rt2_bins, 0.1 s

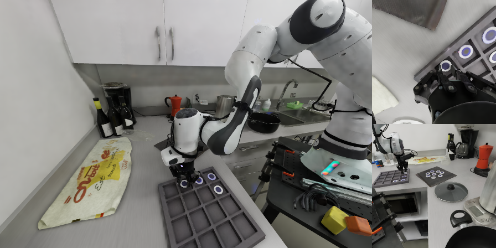R 488 373 25, 1 0 -100, -97 -24 -1, 35. Camera 299 654 498, 49 -74 -46, -83 -56 2

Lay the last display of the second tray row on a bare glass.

0 134 116 134 128 128 117 255
